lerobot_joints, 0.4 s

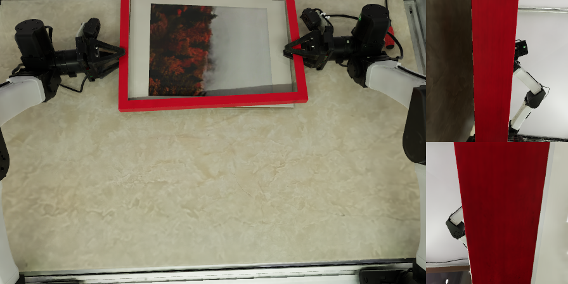R joints 5 157 110 29 -85 71, 544 -190 55, 1 100 -3, -1 -3 -100, 19. L joints -1 151 100 24 78 -65, 543 218 56, 15 -98 -9, 5 -9 100, 28. Camera 141 9 758, 25 -1 -97, -4 -100 0
{"right_j1.pos": 4.5, "right_j2.pos": 157.4, "right_j3.pos": 109.7, "right_j4.pos": 28.7, "right_j5.pos": -84.7, "right_j6.pos": 71.2, "right_grip.pos": 21, "left_j1.pos": -1.4, "left_j2.pos": 150.5, "left_j3.pos": 100.1, "left_j4.pos": 23.8, "left_j5.pos": 78.2, "left_j6.pos": -65.4, "left_grip.pos": 30}

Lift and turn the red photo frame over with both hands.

{"right_j1.pos": 4.5, "right_j2.pos": 157.2, "right_j3.pos": 109.0, "right_j4.pos": 30.2, "right_j5.pos": -84.7, "right_j6.pos": 72.1, "right_grip.pos": 9, "left_j1.pos": -1.5, "left_j2.pos": 150.7, "left_j3.pos": 99.8, "left_j4.pos": 26.5, "left_j5.pos": 78.8, "left_j6.pos": -66.4, "left_grip.pos": 30}
